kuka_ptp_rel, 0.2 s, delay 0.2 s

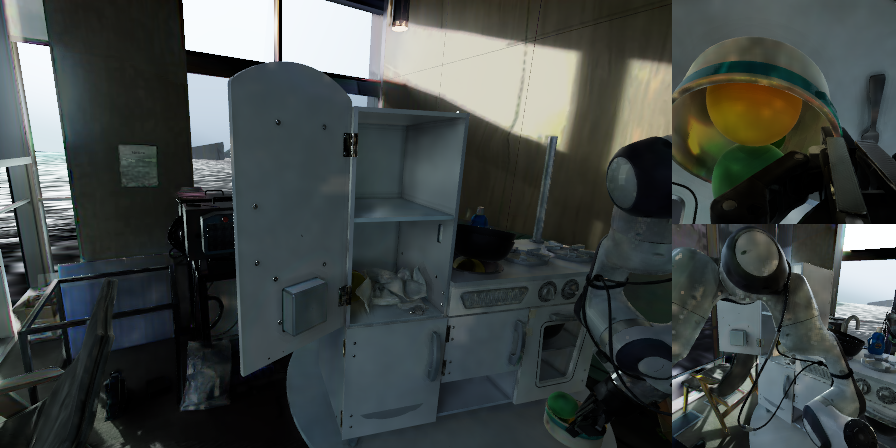R joints -18 31 -26 -135 85 144 -145, 364 -302 123, 39 20 -90, -42 91 2, 7. Camera 56 496 746, 87 -45 -22, -45 -89 3

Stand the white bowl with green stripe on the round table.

PTP_REL {A1 -0.38, A2 2.13, A3 0.55, A4 1.36, A5 1.46, A6 -0.16, A7 -1.10}
GRIP(0.0)
